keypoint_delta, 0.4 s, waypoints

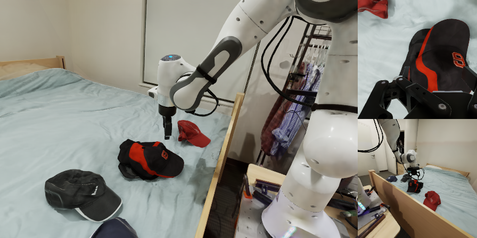R -16 410 718, 1 97 24, 17 23 -96, 87. Camera 589, 4 43 90, 99 -10 0

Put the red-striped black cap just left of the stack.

R486497449448505482518499495
